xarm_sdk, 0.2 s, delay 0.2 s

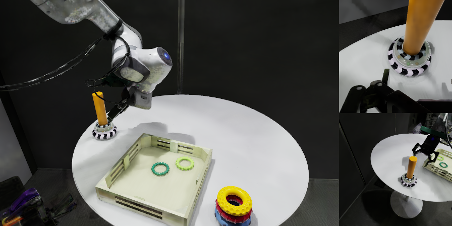R 560 219 113, -23 61 -76, 93 37 1, 88. Camera 175 -487 548, 61 63 -48, 72 -70 0
arm.set_servo_cartesian([560.3, 219.0, 113.1, 178.9, -40.9, 112.4])
arm.set_gripper_position(845)

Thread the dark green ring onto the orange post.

arm.set_servo_cartesian([555.8, 141.2, 107.8, 179.9, -39.9, 112.9])
arm.set_gripper_position(847)
